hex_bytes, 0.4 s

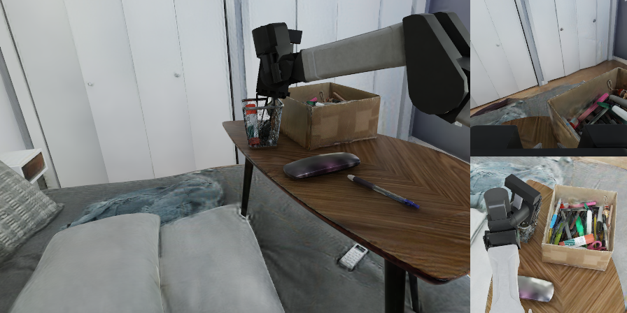R 83 182 829, 10 19 98, 98 17 -13, 17. Camera 304, -2 39 92, 100 6 0

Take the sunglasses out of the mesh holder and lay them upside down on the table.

95D7CE79E80B8B27FFF7E
